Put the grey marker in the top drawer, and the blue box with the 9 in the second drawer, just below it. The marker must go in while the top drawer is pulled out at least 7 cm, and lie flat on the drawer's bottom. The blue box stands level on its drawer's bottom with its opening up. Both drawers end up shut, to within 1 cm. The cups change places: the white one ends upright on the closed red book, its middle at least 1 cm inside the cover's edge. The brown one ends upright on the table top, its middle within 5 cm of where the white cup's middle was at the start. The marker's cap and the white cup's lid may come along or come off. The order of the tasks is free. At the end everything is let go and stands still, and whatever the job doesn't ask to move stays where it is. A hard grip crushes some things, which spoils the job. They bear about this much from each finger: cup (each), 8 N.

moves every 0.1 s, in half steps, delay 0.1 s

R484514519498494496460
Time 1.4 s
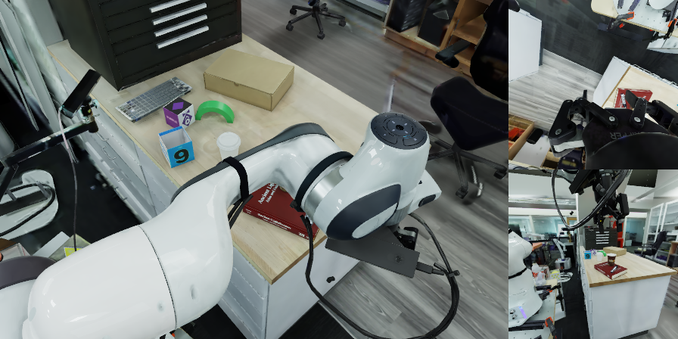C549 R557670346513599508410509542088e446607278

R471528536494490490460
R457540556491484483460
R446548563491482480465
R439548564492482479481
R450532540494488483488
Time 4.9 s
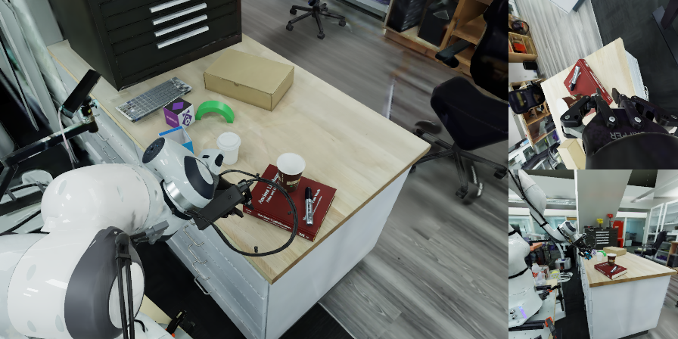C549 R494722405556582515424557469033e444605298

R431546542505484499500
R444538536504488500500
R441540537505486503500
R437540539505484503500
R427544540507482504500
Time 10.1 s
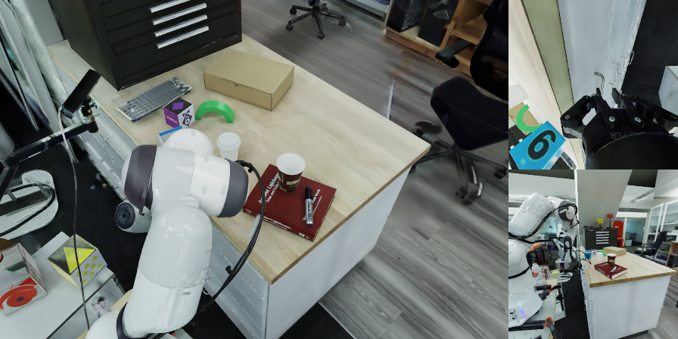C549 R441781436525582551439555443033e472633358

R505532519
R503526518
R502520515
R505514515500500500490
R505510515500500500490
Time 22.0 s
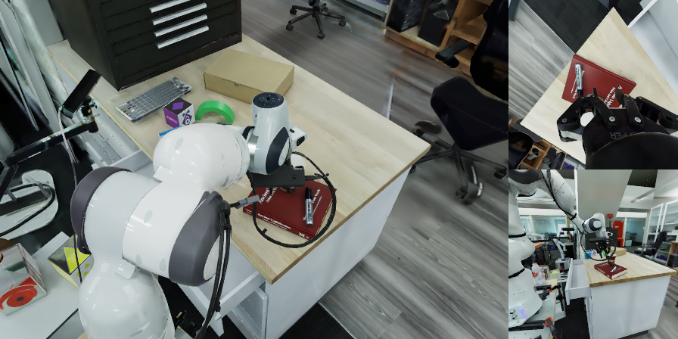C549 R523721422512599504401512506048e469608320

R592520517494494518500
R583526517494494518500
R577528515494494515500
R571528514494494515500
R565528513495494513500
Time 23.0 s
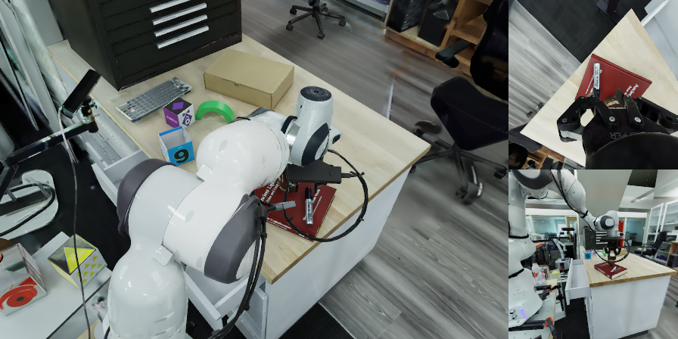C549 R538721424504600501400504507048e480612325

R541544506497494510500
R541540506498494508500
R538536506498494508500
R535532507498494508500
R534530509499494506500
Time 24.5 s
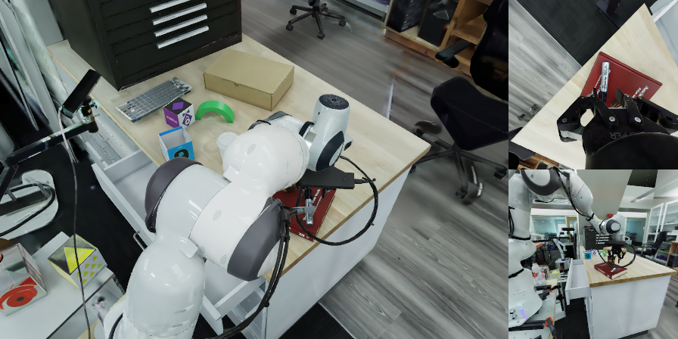C549 R544728425499600500400499504048e487617329

R492494498
R493494496
R496494495
R497496493
R497496493
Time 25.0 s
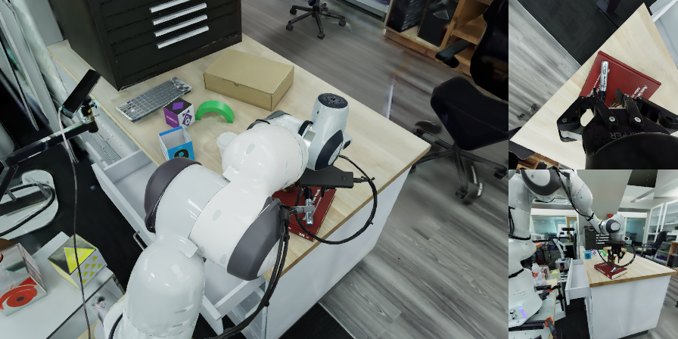C549 R544727425500600500400500504048e487616329

R497498493
R497500493
R497502493
R497504493
R499504495
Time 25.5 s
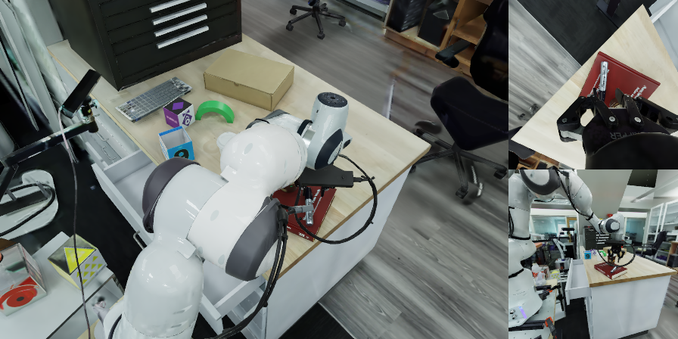C549 R543727424500600500400500504048e486616329

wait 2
R503500502
R503500502
R503500502
R503500502
hold
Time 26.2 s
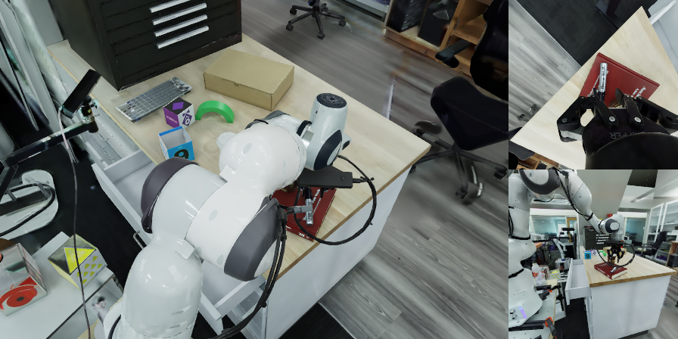C549 R543727424500600500400500504048e486616328

hold
hold
hold
R499524497
R499548495
R499546495
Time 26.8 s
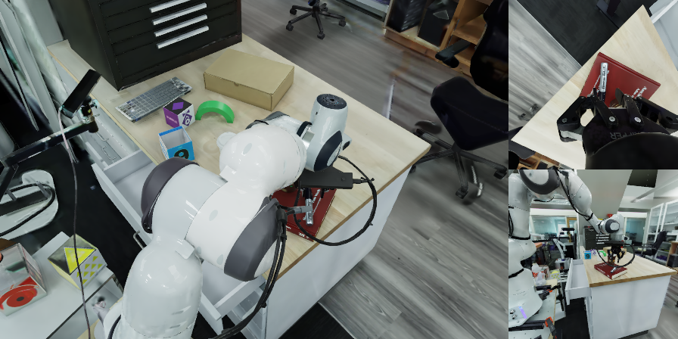C549 R543729423500600501400500504048e486616328

R498554496
R499554502
R501556505
R503554507
R505546508
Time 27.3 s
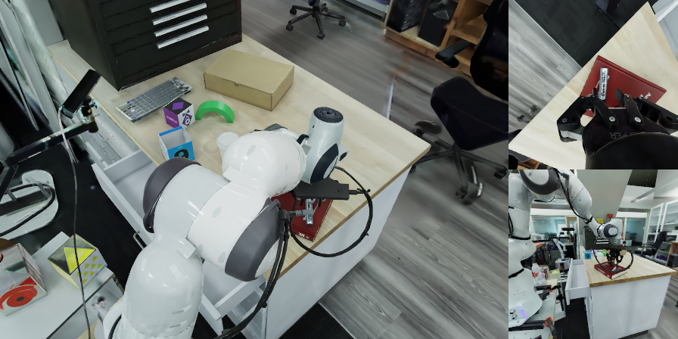C549 R542736421500600501400500504048e487616329

R507540509
R507536509
R507534509
R507534509
R507536509
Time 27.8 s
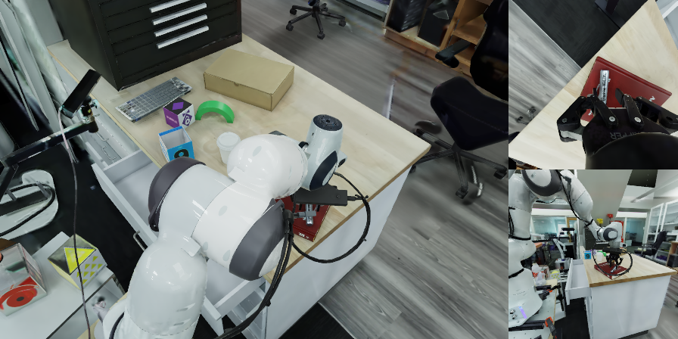C549 R542740421499600501400499505048e488617330

R508534510
R508530510
R510524511
R510520511
R510518511
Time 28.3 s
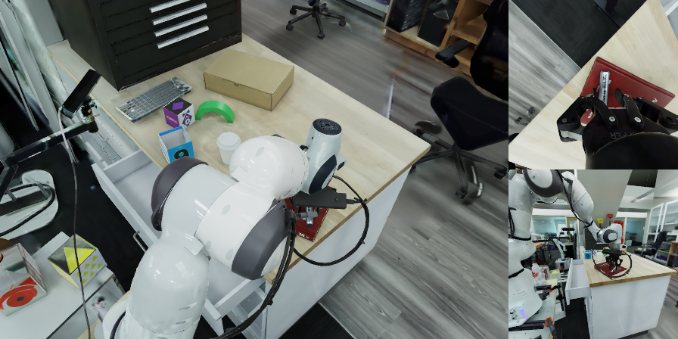C549 R541742421499600501400498505048e489618331

R510518511
R510518511
R508516510
R508512510
R508504510
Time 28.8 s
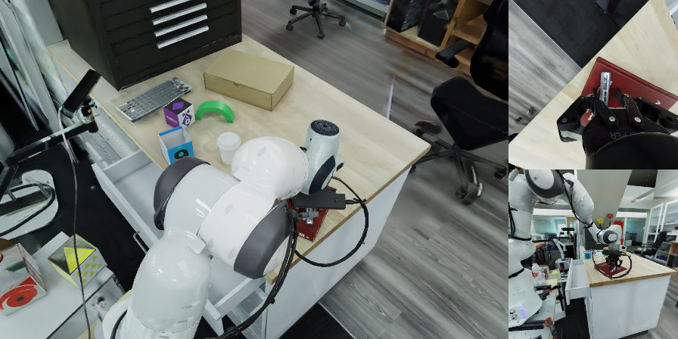C549 R542745421500600500400500504048e490619331

R508498510
R506496506
R502496501
R498496496
R496498495
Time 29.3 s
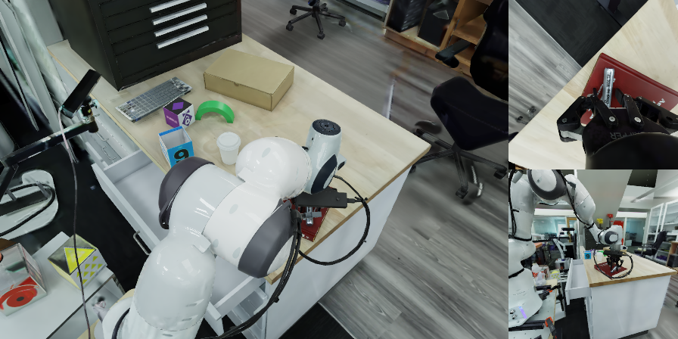C549 R543745422500600501400500504048e491620332

R496498495
R496498495
R498498496
R499498497
R499496497
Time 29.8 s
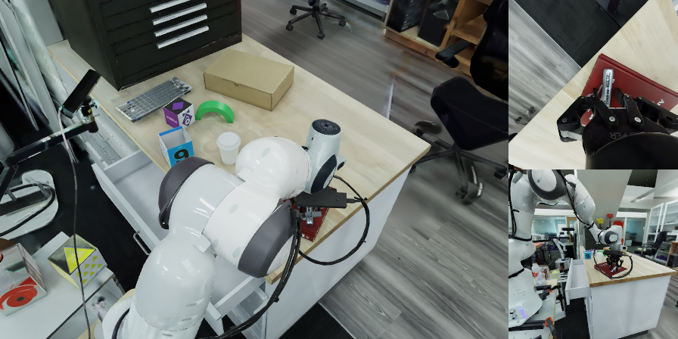C549 R543745422500600500400500504048e491620332

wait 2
R499498497500500500460
R499498497500500500460
R499498497500500500460
R499498497500500500471
R499498497500500500479
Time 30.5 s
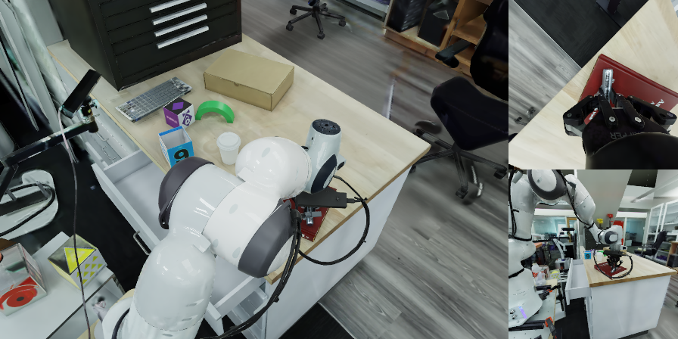C549 R543745422500600500400500504021e491620332

R499498497500500500479
R499498497500500500479
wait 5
R498498499
hold
hold
R498492499
R498486499
R498462499
R497440501
R496430502
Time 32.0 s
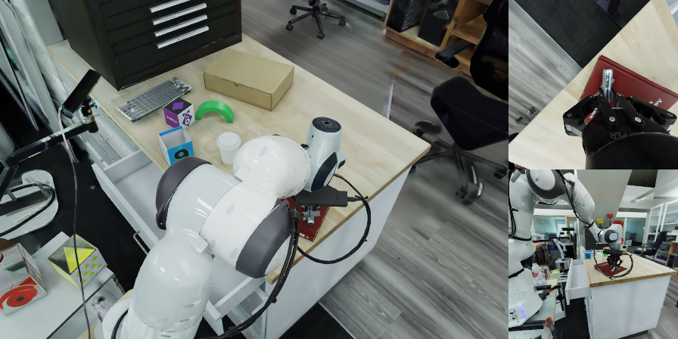C549 R543741421501600499400501504021e489618331

R497428505
R493450508
R491474511
R493494512503498507490
R492504514503498507490
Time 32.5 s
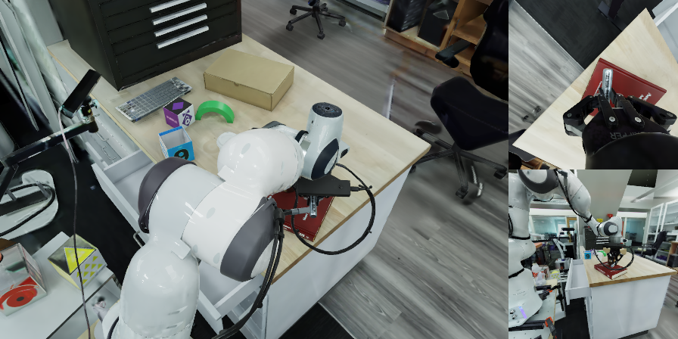C549 R544731420503600499400503505021e485615328

R492506514503498507490
R494506515503498507490
R495506513502496504490
R498506511
R502506508
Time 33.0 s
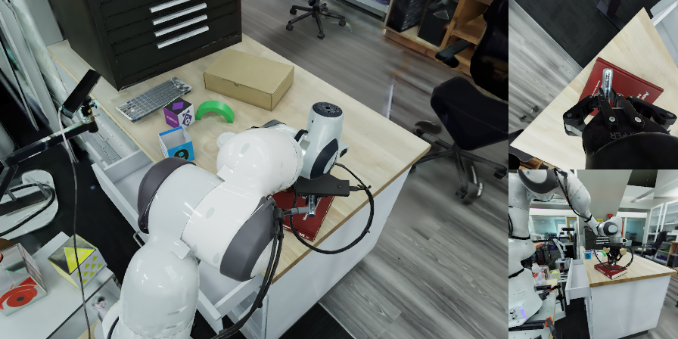C549 R542731421501600499400501504021e485615328

R505506508
R506506506
R504504505
R503502502
hold
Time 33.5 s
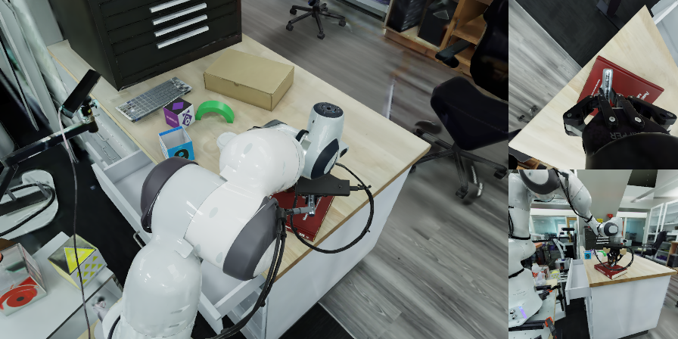C549 R543732422500600500400500504021e486616329

hold
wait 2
R499500474
R498500448
R479500425498502496490
R456500409493502491490
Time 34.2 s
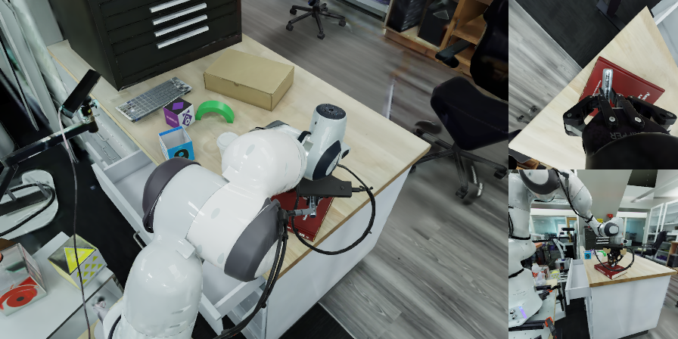C549 R544733419499600499400499504021e485615328

R444494413494502490490
R424490424490504485490
R411490435488506481490
R400492445487508478490
R423494457490506478490
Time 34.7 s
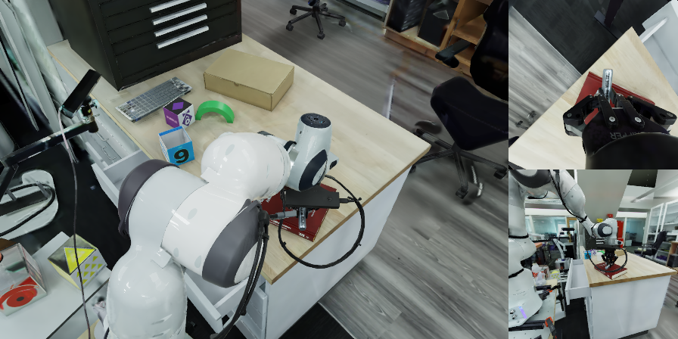C549 R531734410502600493400502505021e478611324

R427494459490506478490
R428496457490506478490
R420498455488506477490
R438496459491504480490
R434494458491504480490
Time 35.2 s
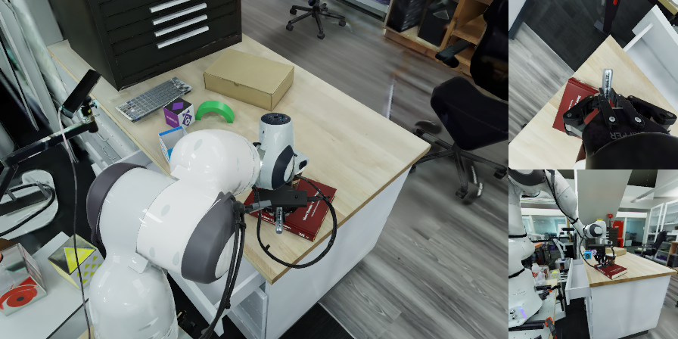C549 R516736407509599487401510506021e470609322

R430492458491506480490
R419492456492506479490
R437492460493504480490
R436492462495504481490
R435492461496504484490
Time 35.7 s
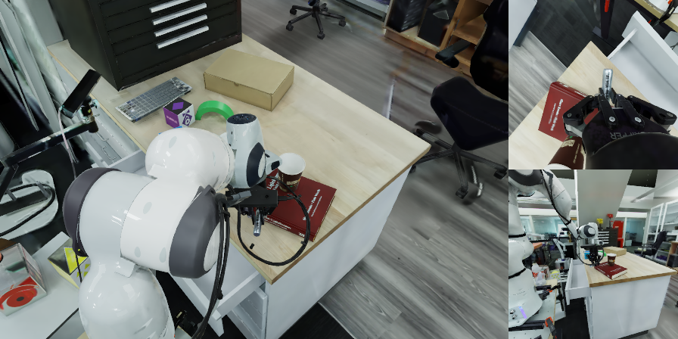C549 R502737406514597482401515506021e465607321

R425494462496504484490
R444492465496504484490
R440492469499504486490
R436494471501504487490
R426496472503504488490
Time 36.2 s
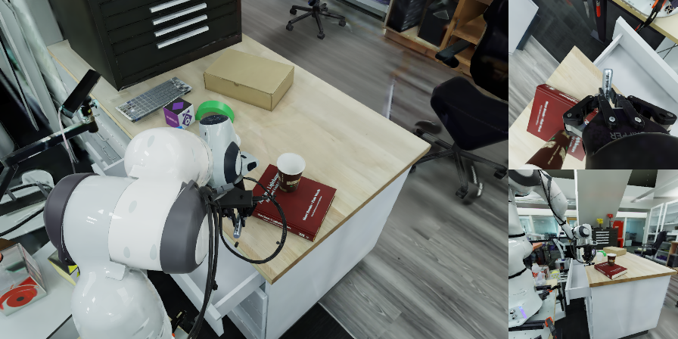C549 R488738405516597480402518507021e461607320

R442494472503504488490
R437496477507504492490
R433496479510504494490
R421498484513504498490
R440496483512504495490
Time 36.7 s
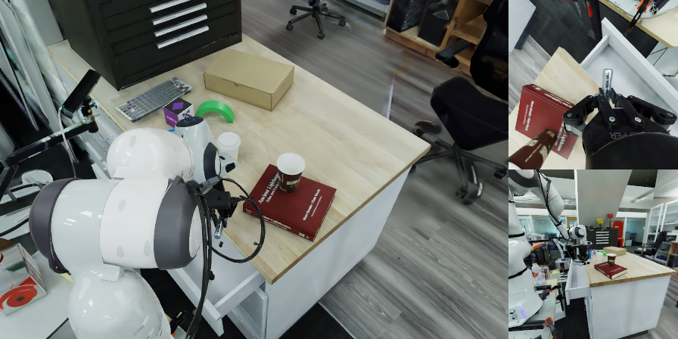C549 R474740405516597482402517506021e457606319

R438502487514504497490
R434508489516504500490
R422514493518504501490
R444510488514504499490
R448522490514506499490
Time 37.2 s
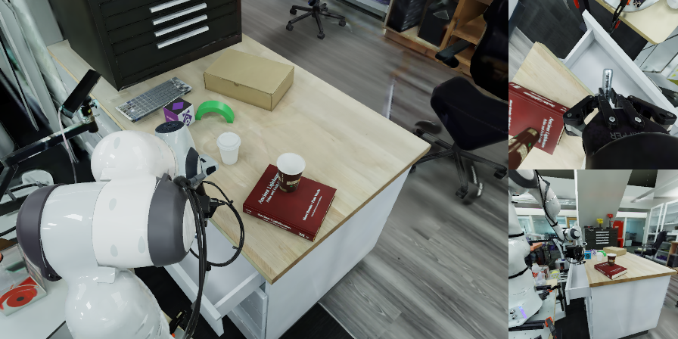C549 R459742407513599488401513506021e455606318

R449538495513506501490
R443552499515504502490
R455546497511504502490
R466564498508502502490
R475578504508502502490
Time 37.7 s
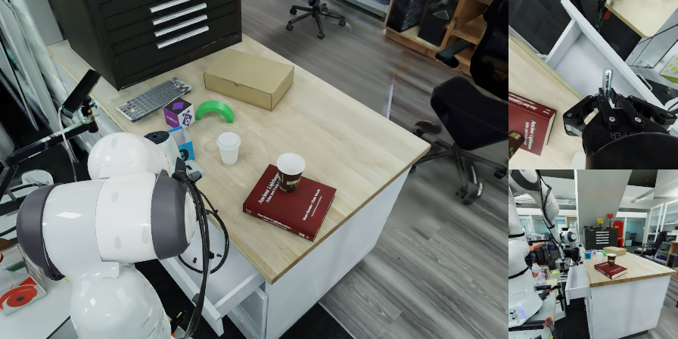C549 R450748408510599495401510508021e456607322

R475594506508502502490
R478580501506504501490
R487586499
R493588503
R498596511503502499490
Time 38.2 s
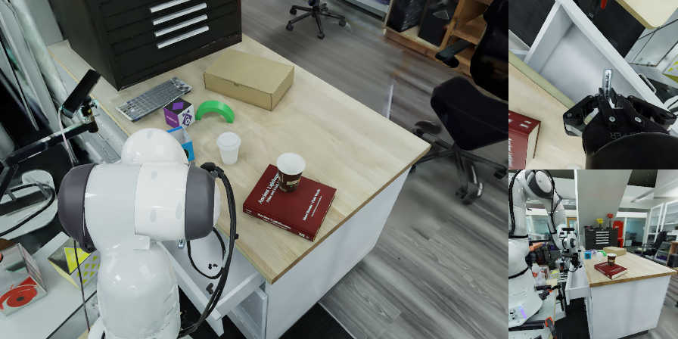C549 R448762409509600498401509509021e463612333

R497576510
R497582510
R500586512
R503588511
R500572507
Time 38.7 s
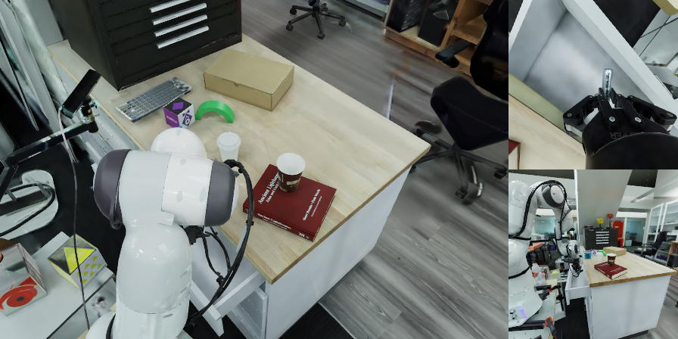C549 R449776411508600498401509509021e468620345

R499566506
R497556505
R498550503
R497546501
R497534501
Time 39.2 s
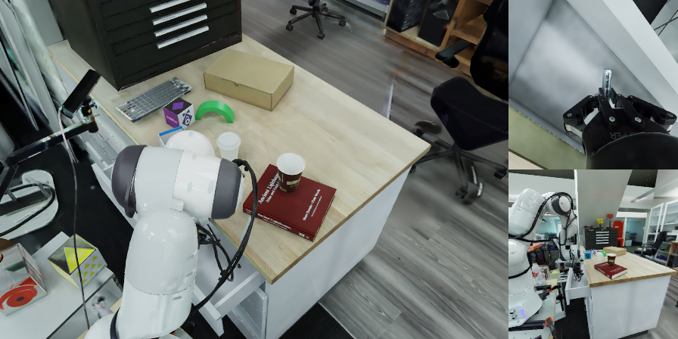C549 R449787412508600497401508509021e469627353

R497530498
R497524498
R497524498
R498524496
R498526496
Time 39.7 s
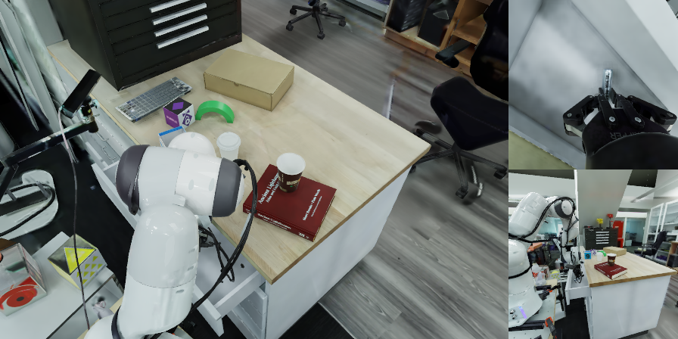C549 R449791412508600497401508509021e469630357

R496524495
R496520495
R496514495
R496508495
R496504495
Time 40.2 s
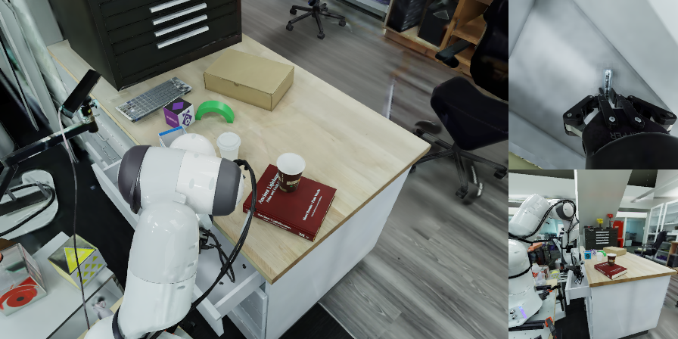C549 R449794413508600497401508509021e469632359

R497504493
R497504493
R498502492
R498500492
R500498493
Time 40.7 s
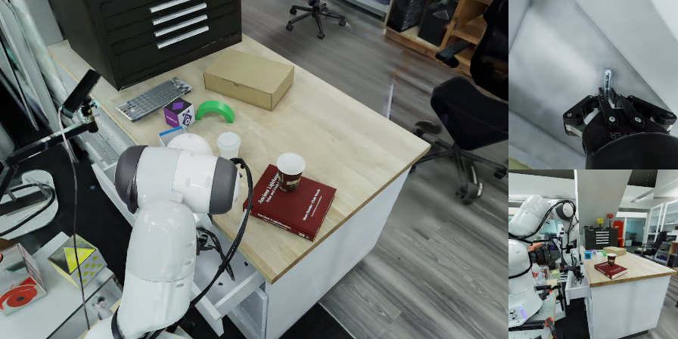C549 R449794413509600499401509509021e467633359

R501498494
R501498494
R501498494
R500498496
R502496497
R501496498
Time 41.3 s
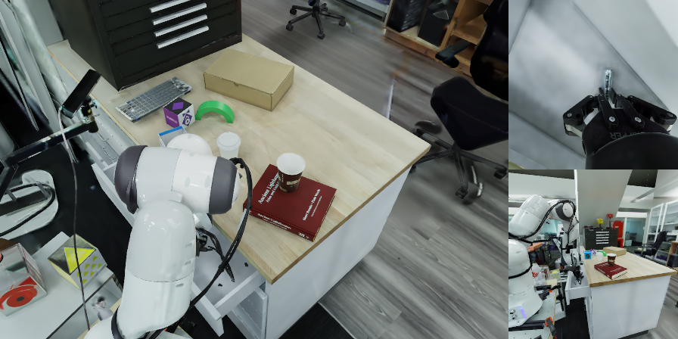C549 R449795412509600499401509509021e467633359

R503496499
R502496501
R502496501
R502496501
R502496501
R502496501
R502496501500500500514
R502494501500500500509
R502484501500500500509
R500474500
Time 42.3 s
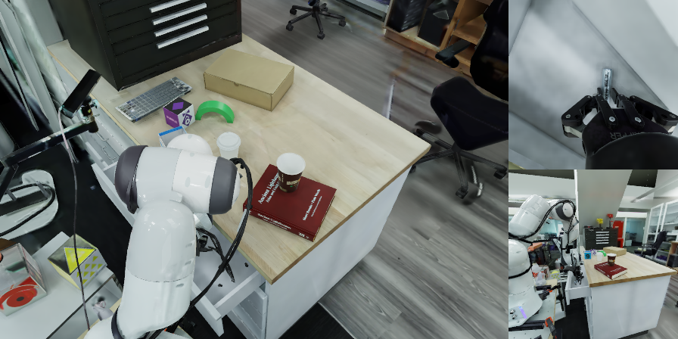C549 R449794412509600499401509510031e467632358

R499444497501496498500
R497420493500494496500
R497384486503486488495
R497358482502480480495
R492346474505472473495
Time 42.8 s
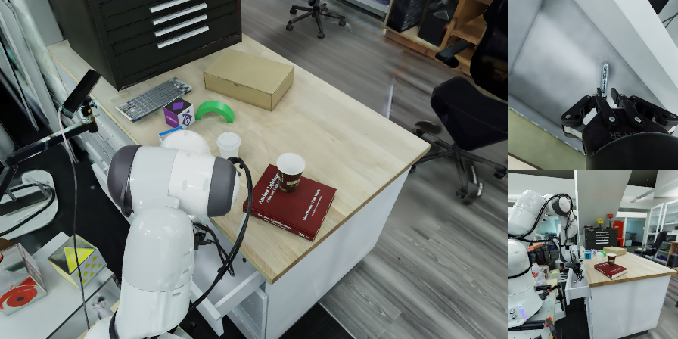C549 R448781414512599503401512506025e465624350

R488346470508466467500
R469370454509462468500
R449394442511458469500
R434432435508458475500
R427460435507462481500
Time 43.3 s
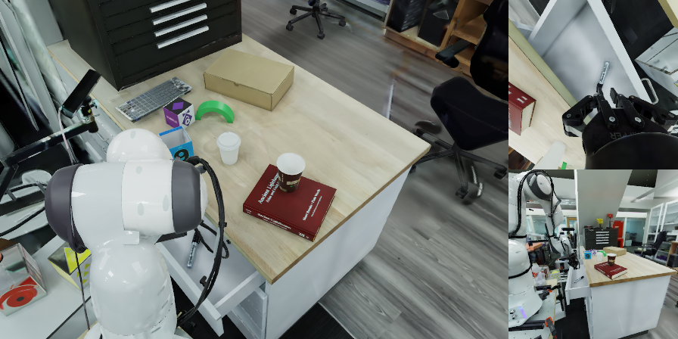C549 R441759408527595515406529484025e456611330

R425478439506466485500
R449488460503478490500
R446498466504478493500
R441504467504476493500
R427510459504474493500
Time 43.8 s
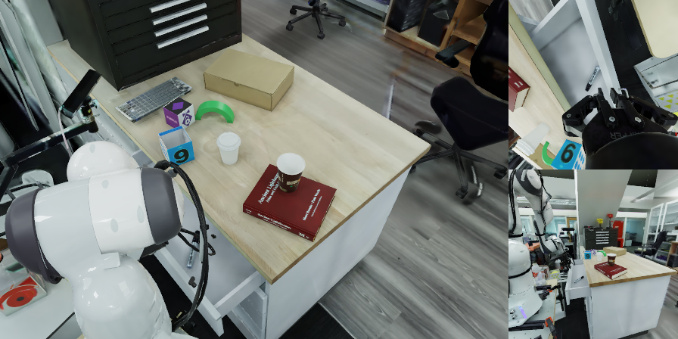C549 R430758398529593523412535468025e450607322

R436506467503480495500
R440524469502476492500
R446540473502470489500
R453546477499472490500
R465570484493474489500
